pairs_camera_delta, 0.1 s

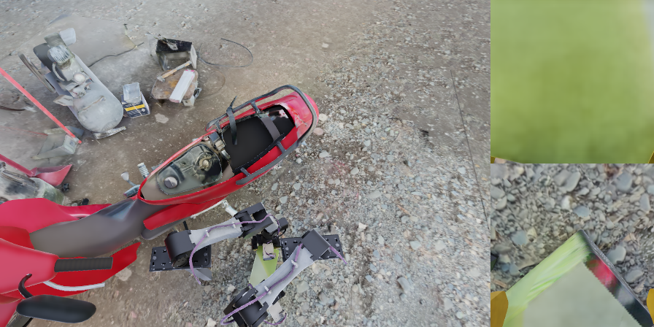R 108 629 1076, 13 65 75, -83 49 -28, 93. L 107 453 1265, -4 74 67, -99 4 -10, 93. Camera 1467, -3 -52 -85

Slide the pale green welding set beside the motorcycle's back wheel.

R: position x=+0 y=+0 z=+0 rotation rx=+0.1 ry=+0.0 rz=+0.1 | L: position x=+12 y=+15 z=-12 rotation rx=-3.4 ry=+2.4 rz=-0.8
